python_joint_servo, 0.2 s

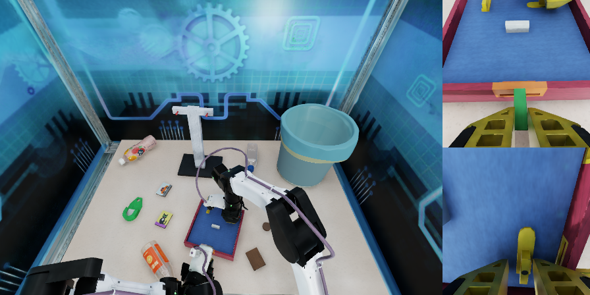R joints 33 122 92 -61 0 -46, 332 -88 38, -2 -1 -100, 98 -19 -2, 19. L joints -80 100 37 5 -48 -51, 180 6 37, 80 -20 -57, -25 -97 -1, 10. Camera -42 -63 807, 69 3 -72, 2 -100 -1
right.servo_j([0.576, 2.138, 1.609, -1.067, 0.007, -0.801])
right.gripper.move(0.019)
left.servo_j([-1.393, 1.744, 0.642, 0.081, -0.842, -0.886])
left.gripper.move(0.010)

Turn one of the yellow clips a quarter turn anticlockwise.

right.servo_j([0.577, 2.084, 1.629, -1.079, 0.008, -0.779])
right.gripper.move(0.020)
left.servo_j([-1.393, 1.742, 0.640, 0.081, -0.840, -0.886])
left.gripper.move(0.000)
